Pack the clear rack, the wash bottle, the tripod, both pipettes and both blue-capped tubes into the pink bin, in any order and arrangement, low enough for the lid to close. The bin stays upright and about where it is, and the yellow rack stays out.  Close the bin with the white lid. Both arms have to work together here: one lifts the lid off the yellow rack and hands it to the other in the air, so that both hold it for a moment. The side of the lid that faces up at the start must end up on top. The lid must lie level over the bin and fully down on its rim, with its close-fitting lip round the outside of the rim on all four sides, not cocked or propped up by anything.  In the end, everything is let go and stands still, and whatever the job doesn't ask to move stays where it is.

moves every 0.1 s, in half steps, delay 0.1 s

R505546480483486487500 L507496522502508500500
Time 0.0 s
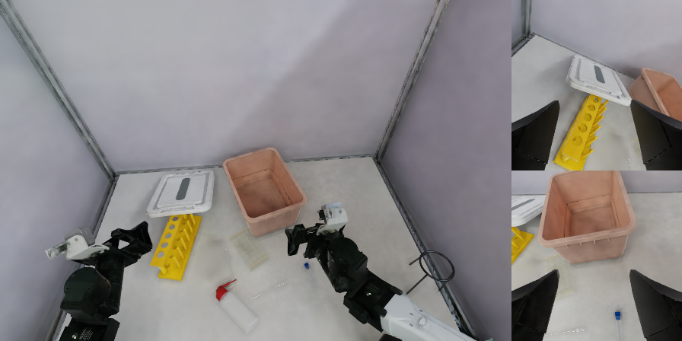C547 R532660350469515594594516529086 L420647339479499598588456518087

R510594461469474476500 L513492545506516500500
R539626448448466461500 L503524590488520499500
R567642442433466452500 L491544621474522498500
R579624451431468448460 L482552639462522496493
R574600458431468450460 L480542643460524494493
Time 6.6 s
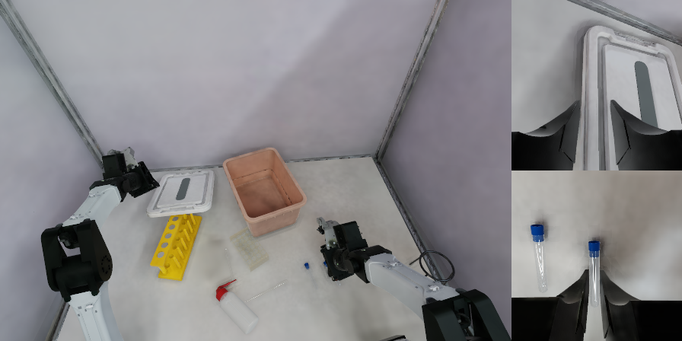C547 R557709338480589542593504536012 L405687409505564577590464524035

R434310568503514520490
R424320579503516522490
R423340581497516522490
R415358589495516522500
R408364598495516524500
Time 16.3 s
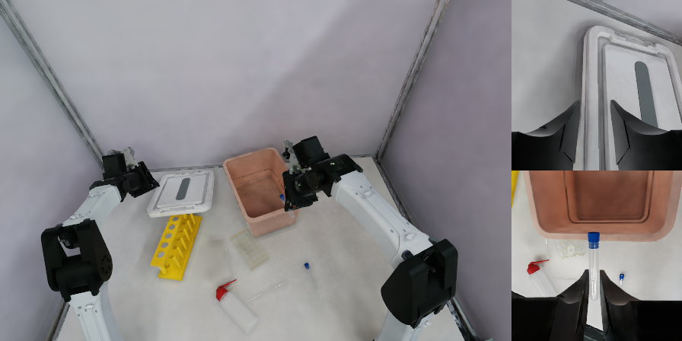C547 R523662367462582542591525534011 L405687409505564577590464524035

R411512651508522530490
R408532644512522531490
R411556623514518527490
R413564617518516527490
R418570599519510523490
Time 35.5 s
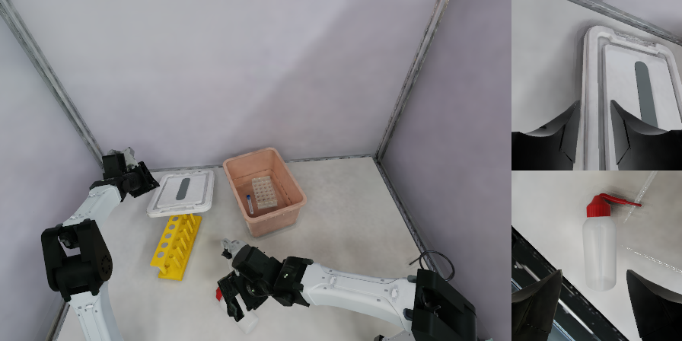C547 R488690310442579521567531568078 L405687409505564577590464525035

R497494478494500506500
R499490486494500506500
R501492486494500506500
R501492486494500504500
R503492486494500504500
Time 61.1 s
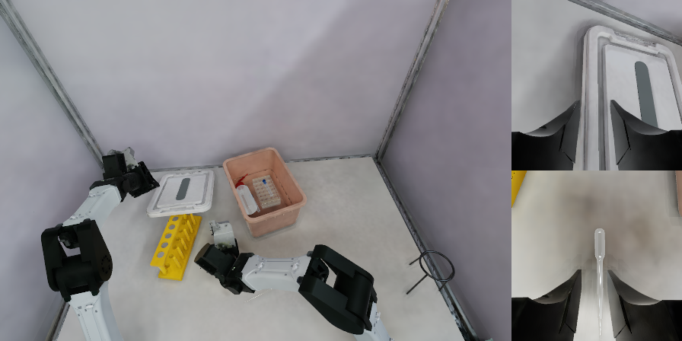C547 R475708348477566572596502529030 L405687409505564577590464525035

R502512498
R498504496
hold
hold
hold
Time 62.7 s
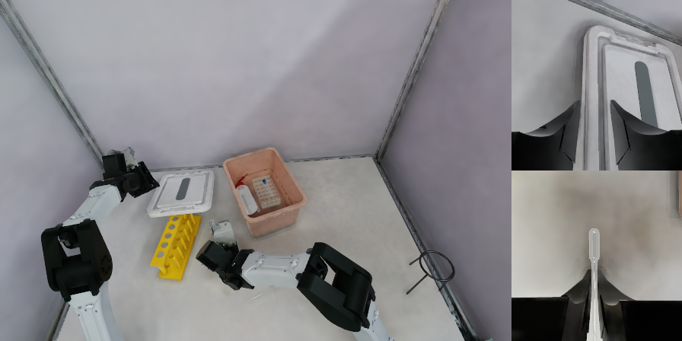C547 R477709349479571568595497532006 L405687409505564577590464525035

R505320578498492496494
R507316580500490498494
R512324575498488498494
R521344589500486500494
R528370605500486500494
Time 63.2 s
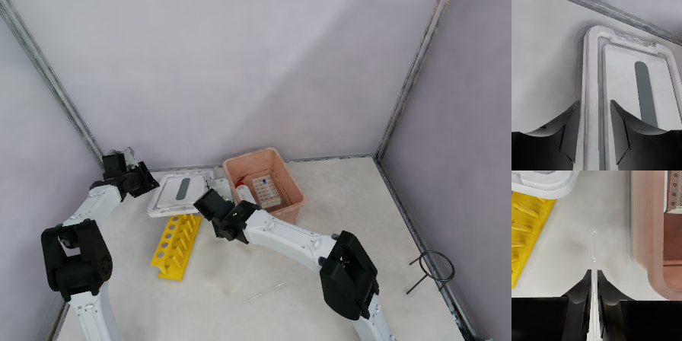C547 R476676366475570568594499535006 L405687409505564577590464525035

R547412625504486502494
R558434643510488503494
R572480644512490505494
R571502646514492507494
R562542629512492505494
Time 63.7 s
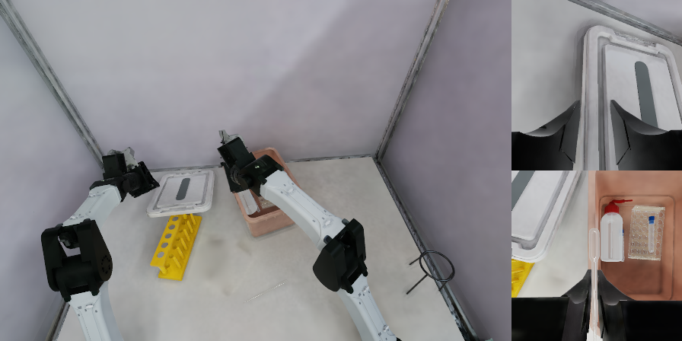C547 R484662390471566570593502537006 L405687409505564577590464525035

R549570619512492505494
R536588598510494501494
R527592583508494502494
R518574573508496504494
R516560567510496505494
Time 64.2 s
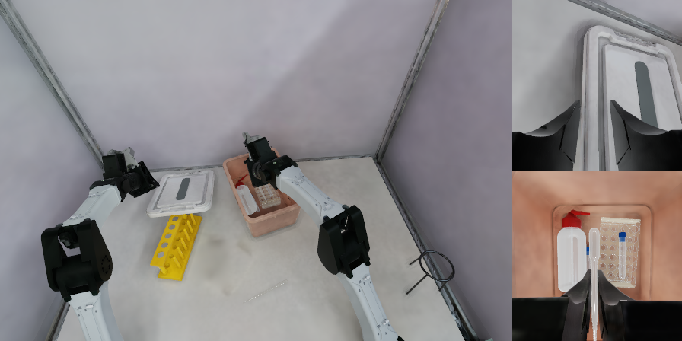C547 R499681410473568568593501536006 L405687409505564577590464525035

R516546565512498505494
R518542563512500505494
R513534547508500504494
R506530528506500502494
R499508518506498504494
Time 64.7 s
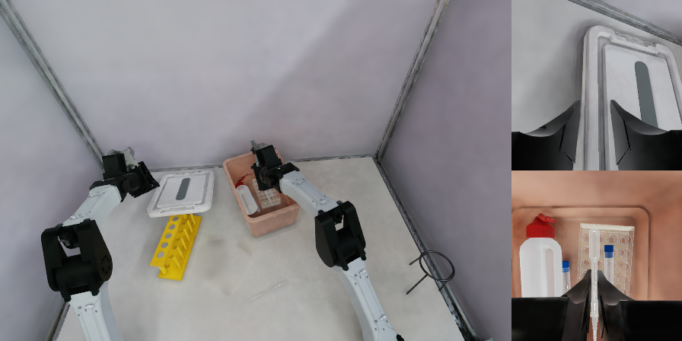C547 R505697418474569567593501536006 L405687409505564577590464525035

R493490514508498504494
R491478517510498505494
R493478516510498503494
R495478516508498504494
R495478514508498504494
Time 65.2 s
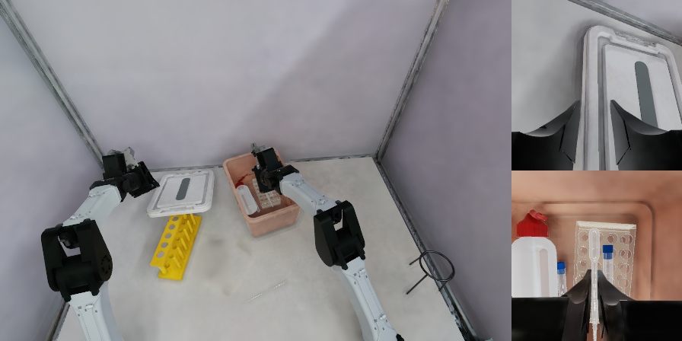C547 R505700418474569567593501536006 L405687409505564577590464525035

R495480514508500504494
R497480514508500504494
R497482510506500504494
R498486506
R500488504
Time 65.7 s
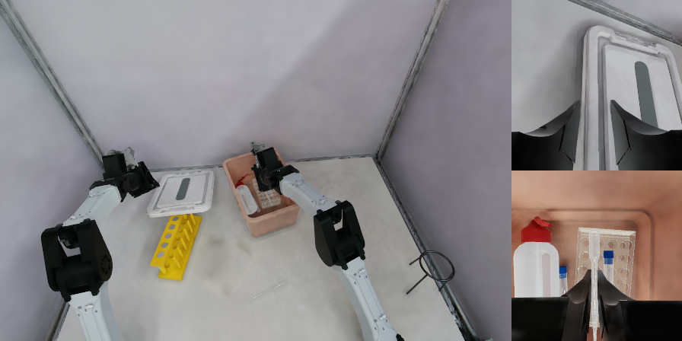C547 R504699420472567569593501537006 L405687409505564577590464525035

R502490502
R502492502
R502492502
R500492502
R500492500
R498492500
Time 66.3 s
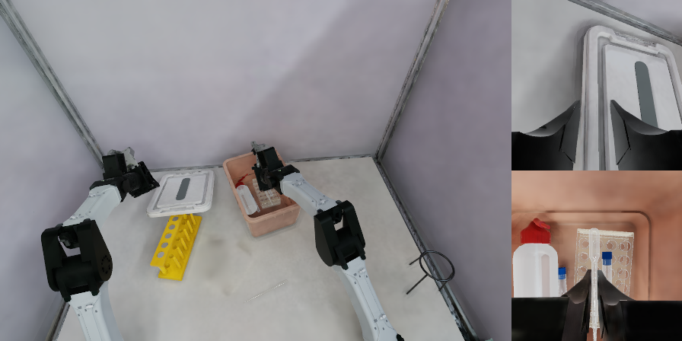C547 R504698420472567569593501537006 L405687409505564577590464525035

R498492500
R498492500
R498492500
R498492500
R498492500
R498492500500500500516
R500494500500500500516
R500498498500500500515
R502506494
R502508494
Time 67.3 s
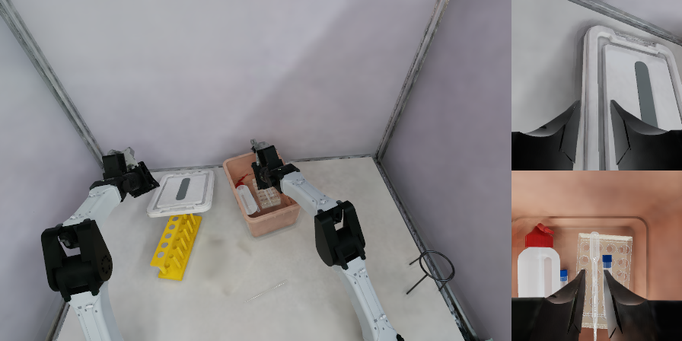C547 R504696421471565570593501537021 L405687409505564577590464525035

R502508494
R502508494
R511502477488500493500
R518496461477502487500
R515446451481498489500
R507398450488496493500
R496368434496482498500
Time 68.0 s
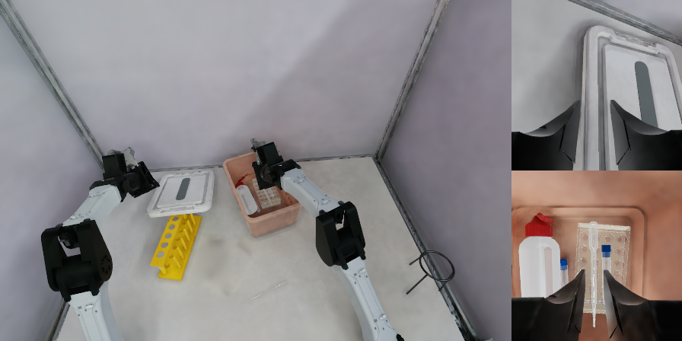C547 R506694418474571566593500537021 L405687409505564577590464525035

R489340416504468502500
R483340381506446504500
R480356355506428504500
R482400335504412502500
R486442327502404500500
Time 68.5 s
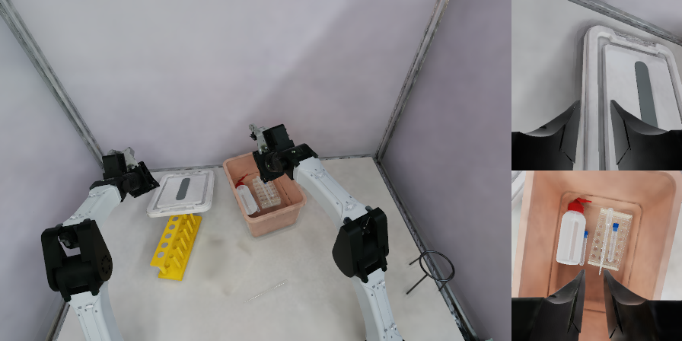C547 R506665401459568561583501556021 L405687409505564577590464525035

R492486322502398498500
R494506320502394498500
R498530322506392500509
R502544324506392502509
R504570331508394504507
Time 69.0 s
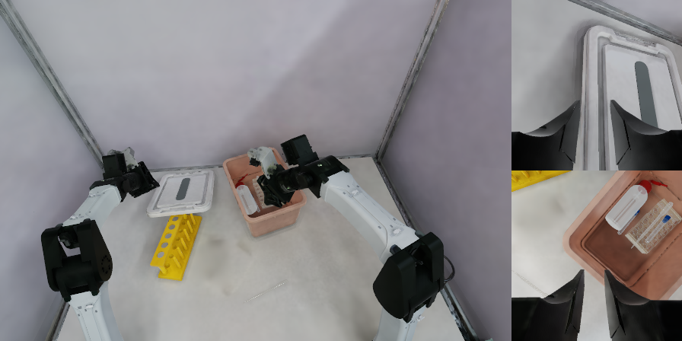C547 R507658372435567534546499589023 L405687409505564577590464525035

R503584342508396504500
R500604356506402504500
R498616364506408504500
R497624380500420504500
R498626392498430504500
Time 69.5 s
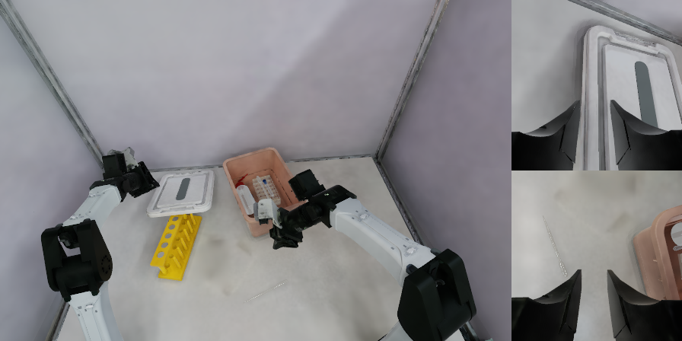C547 R511676341427568494486494599030 L405687409505564577590464525035

R497610414494448504500
R496602428490460505500
R495582444486474503500
R497566454482484501500
R494542464484490501500
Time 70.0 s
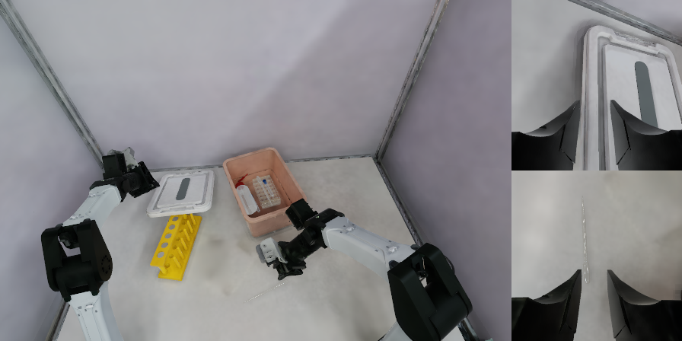C547 R513694328432569475461495592030 L405687409505564577590464525035

R492528470486494501500
R492522472486494501500
R494522474484494501500
R496520474484496501500
R496520474484496501500
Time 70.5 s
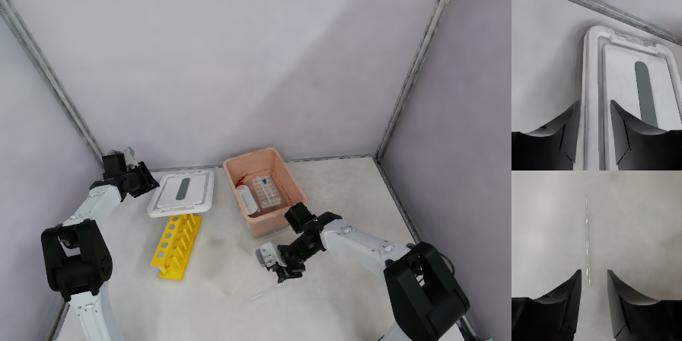C547 R512696327432569474460494591030 L405687409505564577590464525035

R499520476484496499500
R499512480488498501500
R499506488492498500500
R502500492
R502498496
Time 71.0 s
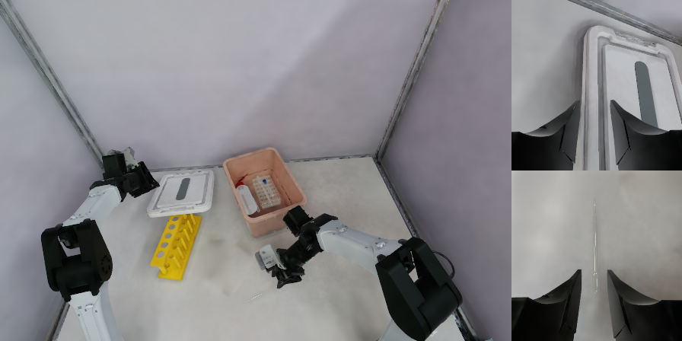C547 R512698324432567469458500591030 L405687409505564577590464525035

hold
hold
hold
hold
hold
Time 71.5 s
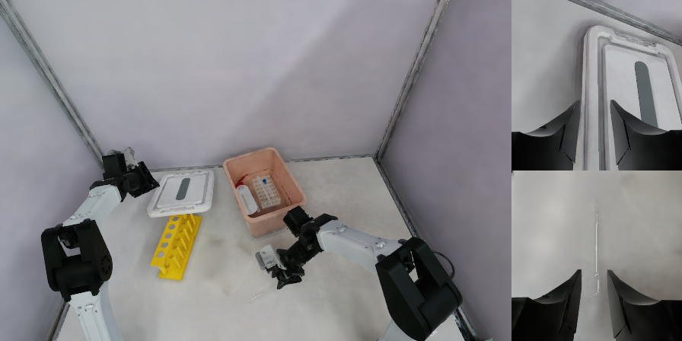C547 R512698324432566468458501591030 L405687409505564577590464525035

hold
R487516511506498502500
R471532518512496505500
R475556511508496504500
R482570505506496502500
R496560500500500498500
R500544498500500498500
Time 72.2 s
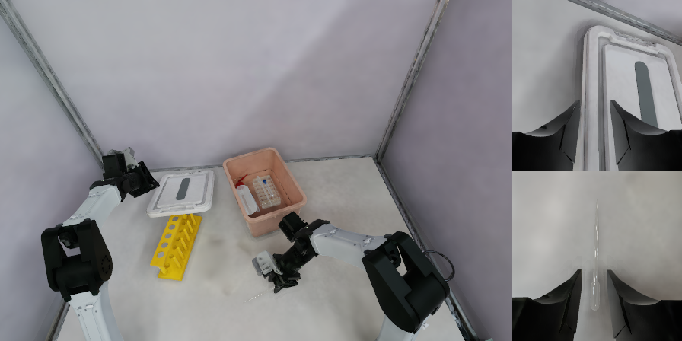C547 R510706323433566466455501589030 L405687409505564577590464525035

R498522504
R498510504
R498506504
R498506504
R498506504
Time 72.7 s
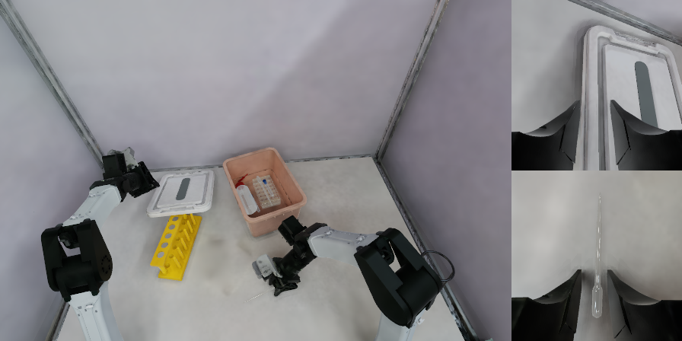C547 R510709322434566465455502589030 L405687409505564577590464525035

R498506504
R500506502
R500506500
R502504500
hold
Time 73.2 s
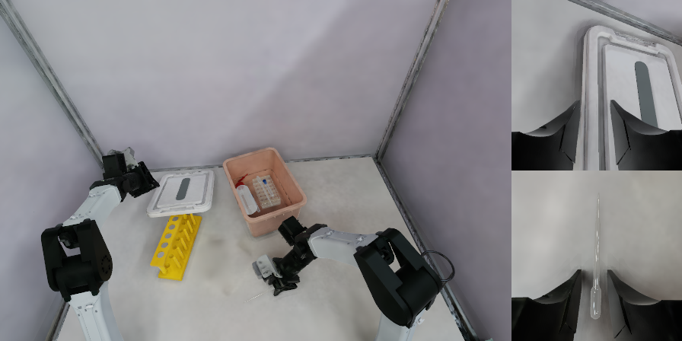C547 R509710323433566466455501589030 L405687409505564577590464525035

hold
hold
R502502500
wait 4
R502502500500502498469
R502502500500502498469
R504502500500502498480
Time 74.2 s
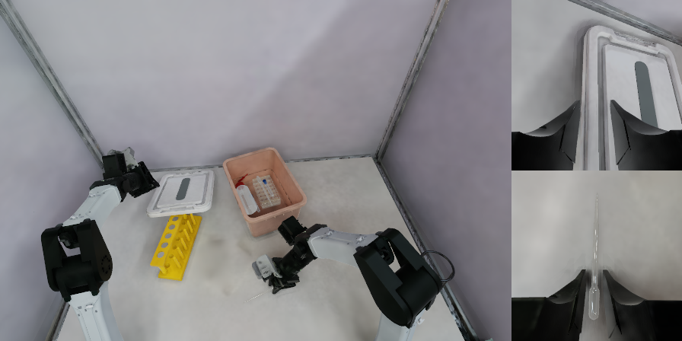C547 R509710323433566467455500589013 L405687409505564577590464525035

R506502498498502498494
R504502498498502498495
R504502498498500498494
R510482497489514491494
R516460497481526485494
R513408525483550485494
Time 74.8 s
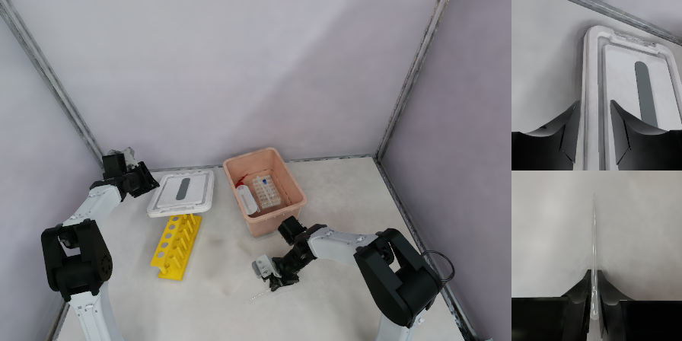C547 R509710323433567467457502590006 L405687409505564577590464525035

R505360554489570489494
R491318593502586498494
R481298621510596503494
R488310637510604505494
R496328642506610504494
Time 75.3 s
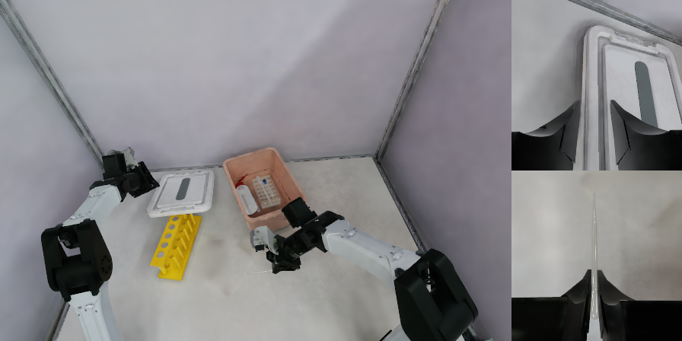C547 R510688333430571493497506600006 L405687409505564577590464525035

R499346656506612506494
R500352668508614508494
R495380691513612511494
R494410703513610511494
R496458705513604511494
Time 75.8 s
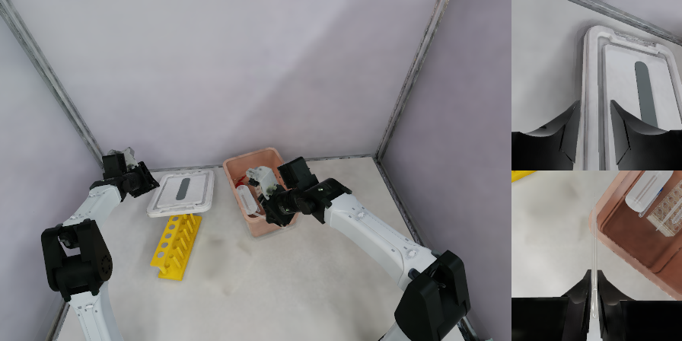C547 R507664361441571539556501583006 L405687409505564577590464525035

R494484705515598513494
R491514691517584515494
R485528685521570517494
R483536661525548517494
R484538641527530516494
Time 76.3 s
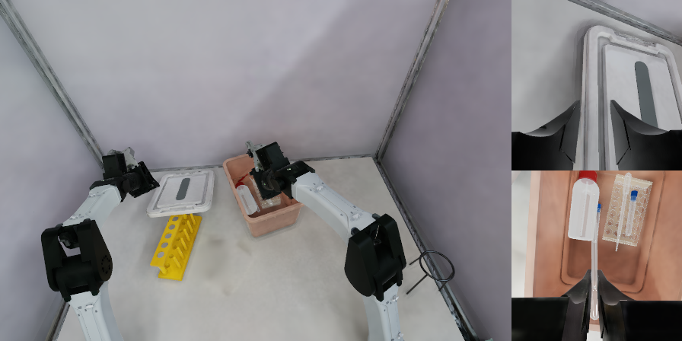C547 R504675392468573561589500547006 L405687409505564577590464525035

R489532615527518514494
R490522603529510516494
R493520589527506514494
R496528574523504513494
R501530552516504507494
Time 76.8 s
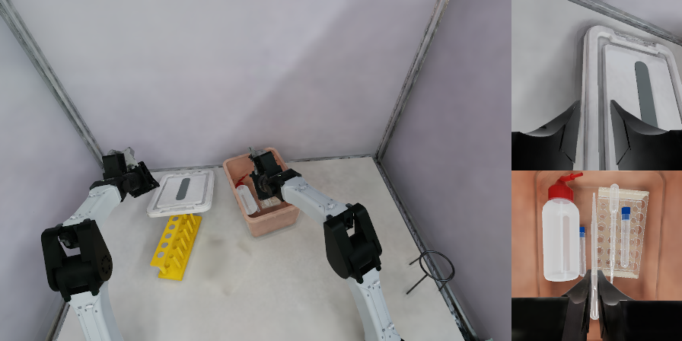C547 R504692404473571565592500538006 L405687409505564577590464525035

R502530536510502505494
R500506532512502505494
R498484534514502507494
R500480532512502505494
R500480530512502505494
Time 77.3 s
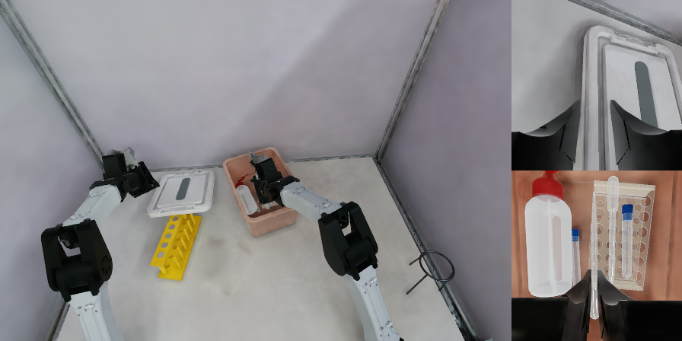C547 R504700406473571566593500537006 L405687409505564577590464525035

R500480530512502505494
R500480530512502505494
R502480528510502505494
R501482524510500503494
R501482518508500504494
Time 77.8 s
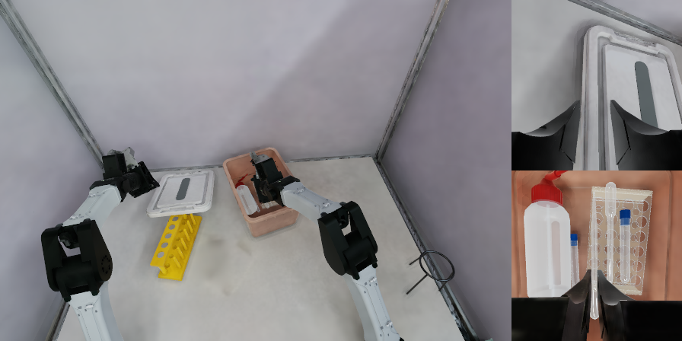C547 R505700408473569567593501537006 L405687409505564577590464525035

R497482512506498502494
R494486504
R494490502
R494490500
R496492500
